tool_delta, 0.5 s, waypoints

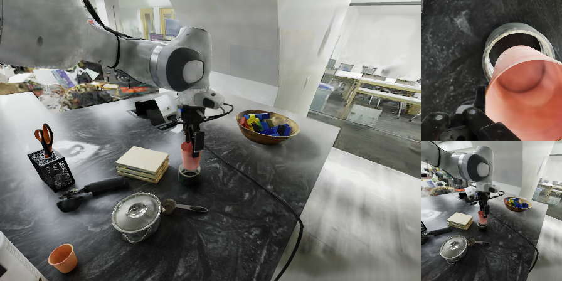R -36 340 485, 0 100 -1, -40 1 92, 74. Camera 474, 5 52 85, 100 -9 0

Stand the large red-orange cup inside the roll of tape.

R502500551500500500460
